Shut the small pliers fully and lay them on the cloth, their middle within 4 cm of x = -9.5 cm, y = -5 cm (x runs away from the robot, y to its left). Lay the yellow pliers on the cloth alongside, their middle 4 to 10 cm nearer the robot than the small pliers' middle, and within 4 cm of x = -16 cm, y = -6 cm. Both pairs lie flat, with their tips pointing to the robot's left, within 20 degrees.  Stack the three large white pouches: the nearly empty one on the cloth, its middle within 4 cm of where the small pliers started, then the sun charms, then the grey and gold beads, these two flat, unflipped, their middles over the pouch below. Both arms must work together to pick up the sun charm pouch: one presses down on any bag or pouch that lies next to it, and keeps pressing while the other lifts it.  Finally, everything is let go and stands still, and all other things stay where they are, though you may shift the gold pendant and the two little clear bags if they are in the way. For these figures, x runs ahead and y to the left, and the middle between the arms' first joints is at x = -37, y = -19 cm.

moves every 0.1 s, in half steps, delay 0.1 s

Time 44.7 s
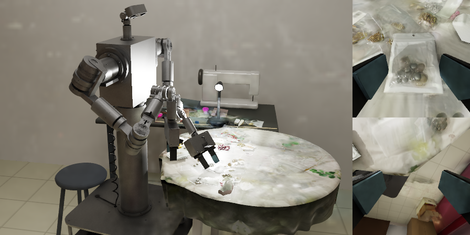C520 R497693645500600500517500401081e467645596 L546716669550574455435498424074e500665764

L500442500
L501464497
L501490497
hold
hold
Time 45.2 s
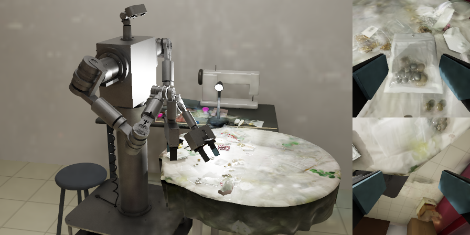C520 R497693645500600500517500401081e467645596 L546709669550574456435498424074e501666766

L491500505500512500490
L483498512500524500490
L473496525500540500490
L463494533500554500490e512530574
L460496542500562500490e518524581
L452496545500568500490
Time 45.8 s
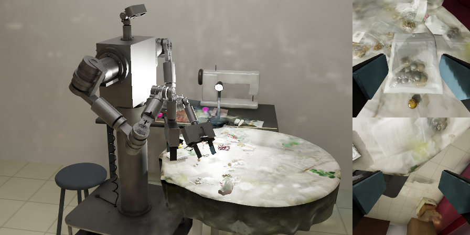C520 R497693645500600500517500401081e467645596 L536707675525574438408498460074e508669779

L456496548499568498490
L458496547499568498490e565480562
L458498547501570497490e554474542
L457498545500568500490
L459500547500568500490
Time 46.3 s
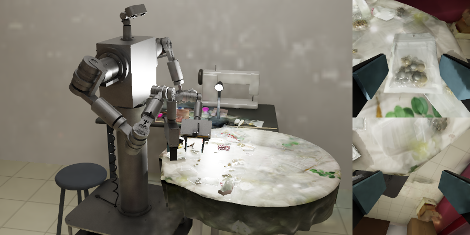C520 R497693645500600500517500401081e467645596 L521706688480574435404498527074e523665794

L461502546501570497490e540466492
L459502545501568497490e515482471
L455500540498566501490
L467508531500552500490
L477512523502538499490e486504461
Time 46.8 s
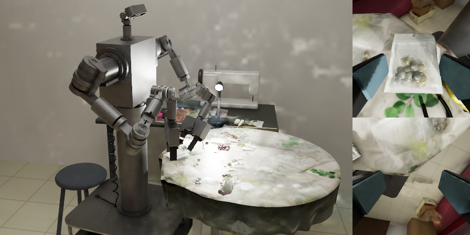C520 R497693645500600500517500401081e467645596 L510708700447575460438498579074e532657791

L486520514500522500490e466522470
L491526499499506503490
L497516499500502500514
L500502500500500500510
hold
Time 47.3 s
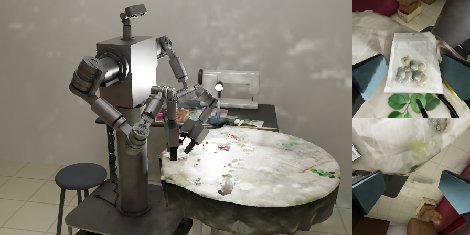C520 R497693645500600500517500401081e467645596 L508712702443575466447498585082e529658786

hold
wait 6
L500480500
L503460501
L519446510
L535436521e508492505
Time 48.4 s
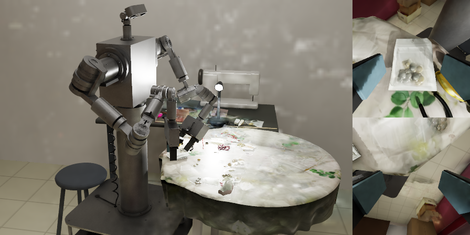C520 R497693645500600500517500401081e467645596 L509705703443574466447498585082e531657787

L534452517e501498502
L522470509
L513486506
L504496501
hold
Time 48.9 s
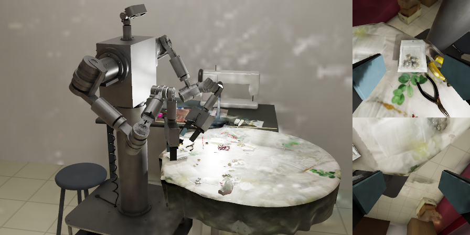C520 R497693645500600500517500401081e467645596 L515697706443575465447499585082e532655788

hold
hold
hold
hold
hold
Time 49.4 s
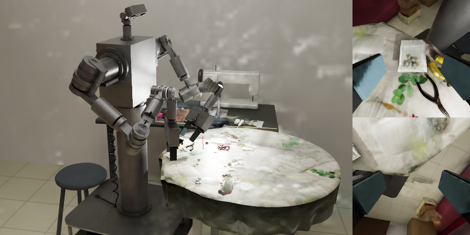C520 R497693645500600500517500401081e467645596 L515697706443575465447499585082e533655788

hold
hold
hold
hold
hold
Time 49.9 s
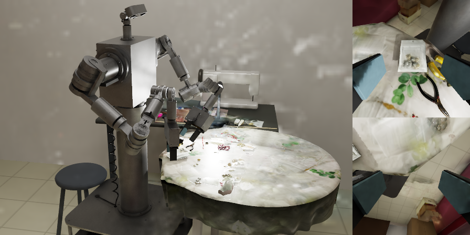C520 R497693645500600500517500401081e467645596 L515697706443575466447499585082e533655788

hold
hold
hold
hold
hold
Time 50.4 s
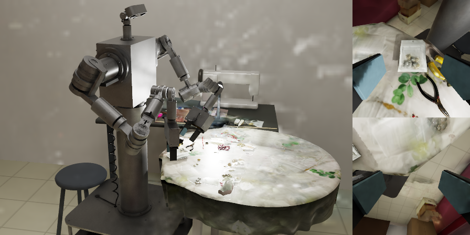C520 R497693645500600500517500401081e467645596 L515697706443575465447499585082e533655788

done
